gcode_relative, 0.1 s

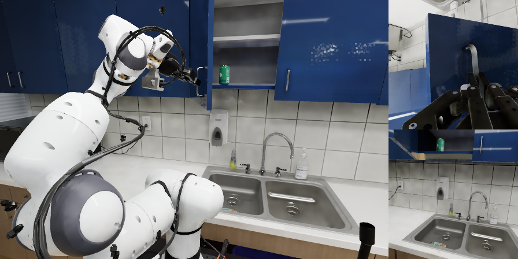R 234 20 857, 69 -57 -45, 64 77 0, 8. Camera -513 -185 878, 93 27 -25, 27 -96 0

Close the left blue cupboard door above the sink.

G91 G1 X7.6 Y-15.0 Z0.0 A0.0 B-0.1 C1.0 S0.2
